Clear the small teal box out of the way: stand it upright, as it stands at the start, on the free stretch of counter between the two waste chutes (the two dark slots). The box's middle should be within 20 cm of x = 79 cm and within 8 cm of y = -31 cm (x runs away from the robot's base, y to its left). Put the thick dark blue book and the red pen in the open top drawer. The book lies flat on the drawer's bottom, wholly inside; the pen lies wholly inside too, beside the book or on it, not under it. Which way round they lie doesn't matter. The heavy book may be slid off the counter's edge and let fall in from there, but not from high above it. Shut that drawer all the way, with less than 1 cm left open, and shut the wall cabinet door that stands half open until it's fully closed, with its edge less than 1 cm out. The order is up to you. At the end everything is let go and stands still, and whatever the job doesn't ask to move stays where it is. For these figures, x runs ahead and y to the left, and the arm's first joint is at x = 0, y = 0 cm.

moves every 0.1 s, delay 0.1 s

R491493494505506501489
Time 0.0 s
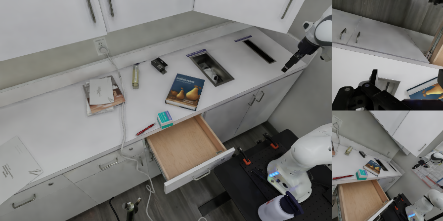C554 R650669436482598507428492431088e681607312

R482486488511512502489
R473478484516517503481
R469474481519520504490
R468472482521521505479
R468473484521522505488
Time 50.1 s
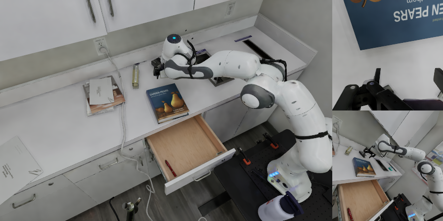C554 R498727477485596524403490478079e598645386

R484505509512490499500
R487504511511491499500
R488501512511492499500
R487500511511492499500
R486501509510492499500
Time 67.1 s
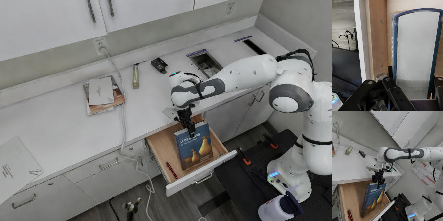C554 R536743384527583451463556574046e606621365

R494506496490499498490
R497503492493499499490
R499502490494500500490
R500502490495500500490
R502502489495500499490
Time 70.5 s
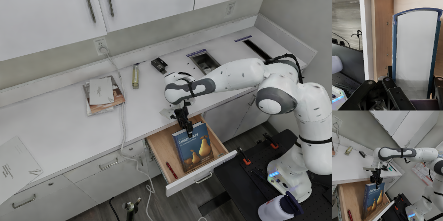C554 R534745383530576443464565567049e600628369

R498503501500501500511
R499509501
R500514501
R500515501
R500515501
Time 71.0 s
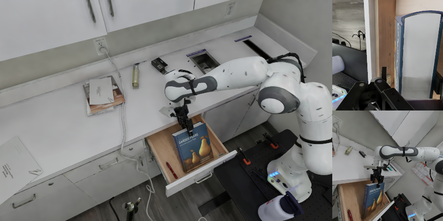C554 R534741383530577443464564568063e601627369

R500514500
R499511499
R498507499
R497504498
R495497502
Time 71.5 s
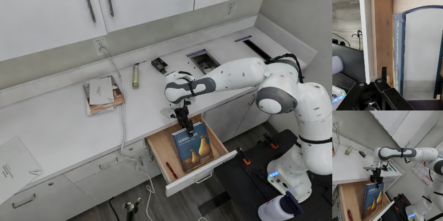C554 R535744384530576443465565568063e600628370

R493489506
R490479512500498502500
R488469517500497502500
R490462516502489506500
R494460513503482509500
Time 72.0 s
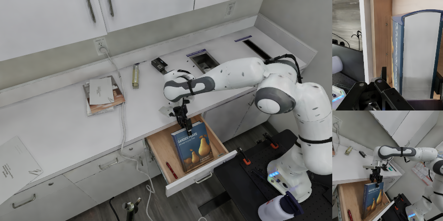C554 R532742386530577443464564568063e600629370

R500461507504474512509
R504459500505469514509
R507460495506466516510
R510464493507465517500
R514474491507464518505
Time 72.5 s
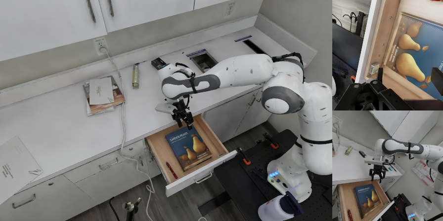C554 R530731386534583455436555554074e603624366

R515482490508464519500
R517489487508464519500
R519493484508465519500
R520497480508465519500
R521500477508464520500
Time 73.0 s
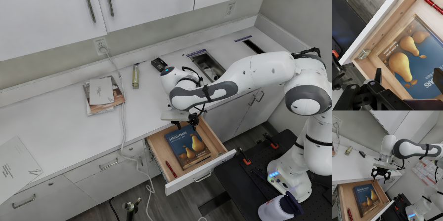C554 R532725380530592474410536524078e613613357

R522502475508464520500
R523503474508464520500
R523503475508464519500
R522502475508464519500
R520501479507468518500
